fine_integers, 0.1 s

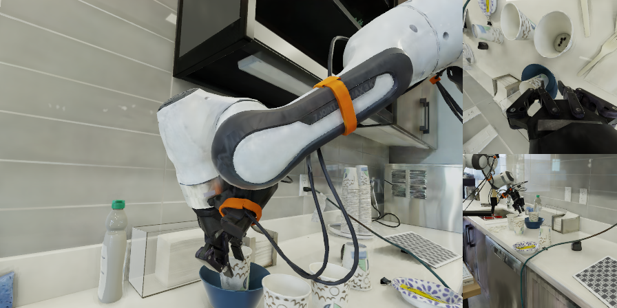R 600 193 127, 13 -51 -85, -21 82 -53, 40. Camera 237 531 316, 75 -65 7, -66 -75 6
60009,19276,12724,-3693,29303,-8425,3974

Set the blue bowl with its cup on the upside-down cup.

62283,20927,12270,-3377,28838,-9641,3923
